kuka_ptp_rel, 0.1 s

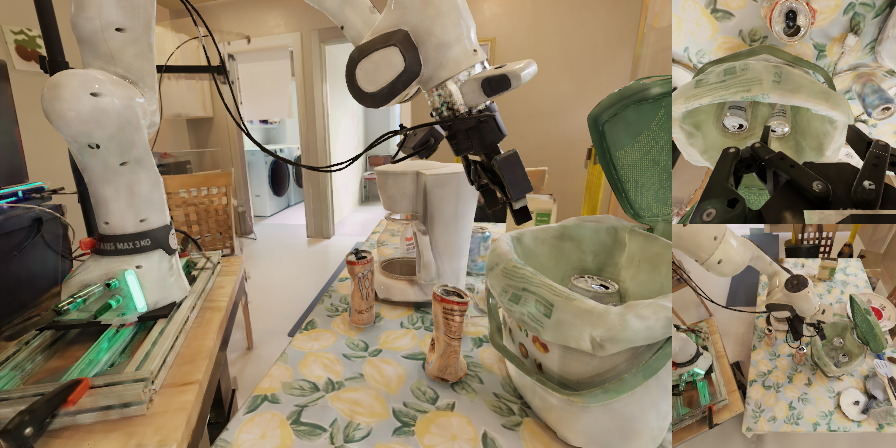R joints 7 12 -21 -132 22 167 -24, 597 -168 255, 40 -7 -91, 15 99 -1, 88. Camera 285 -620 384, 11 96 -25, 99 -13 -5

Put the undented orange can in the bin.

PTP_REL {A1 0.45, A2 -1.25, A3 -0.12, A4 -1.33, A5 -1.71, A6 -0.72, A7 0.55}
